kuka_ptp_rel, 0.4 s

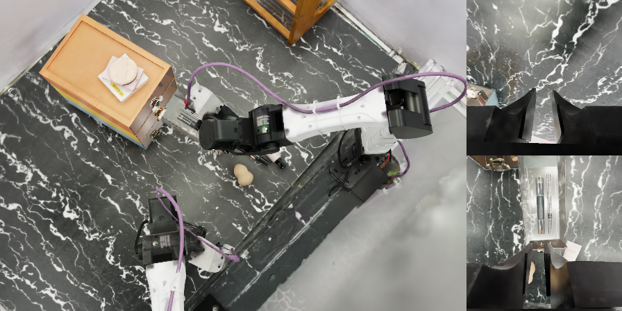R joints 50 89 66 -34 26 32, 280 -64 126, 65 8 -76, 16 -99 3, 18. L joints -37 73 51 -61 8 116, 195 165 90, 2 -17 -98, -44 88 -17, 22. Camera 46 119 1264, 14 -15 -98, -71 -70 0

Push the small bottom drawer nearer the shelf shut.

R: PTP_REL {A1 4.28, A2 -6.17, A3 -10.44, A4 4.61, A5 1.17, A6 1.98}
R: GRIP(16.7)
L: GRIP(21.6)
